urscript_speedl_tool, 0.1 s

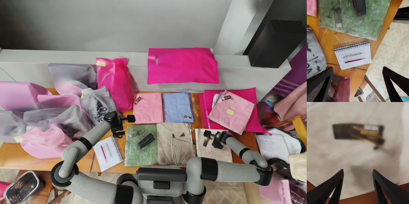R 437 1186 382, 2 100 1, 47 -1 88, 50. L -211 957 388, 4 99 -13, 30 -13 -95, 87. Camera 1246, -1 85 53, 100 1 0

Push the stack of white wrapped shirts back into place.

speedl(in_tool([0.011, -0.014, 0.033, 0.02, 0.02, -0.01]), a=5) # right
rq_move(108) # right
speedl(in_tool([0.000, 0.000, 0.000, 0.00, 0.00, 0.00]), a=5) # left
rq_move(7) # left
